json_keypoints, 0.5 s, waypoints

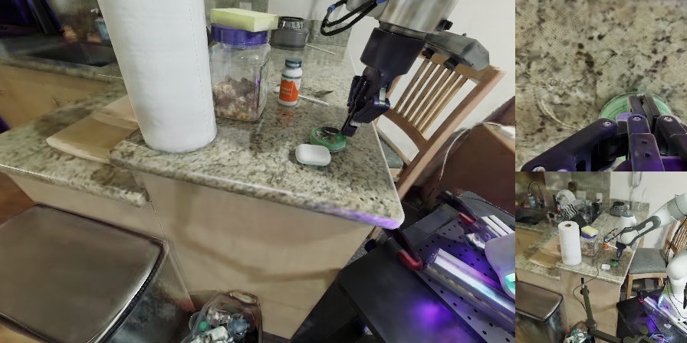R 337 231 34, 7 9 -99, -83 56 0, 6. Camera 102 574 238, 64 -38 -66, -47 -88 6
{"arm": {"points": [329.2, 220.2, 153.0, 347.8, 224.1, 33.8, 326.1, 238.9, 33.7]}}

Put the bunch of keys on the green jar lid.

{"arm": {"points": [329.1, 220.2, 154.0, 358.6, 217.1, 35.0, 317.2, 245.2, 34.6]}}
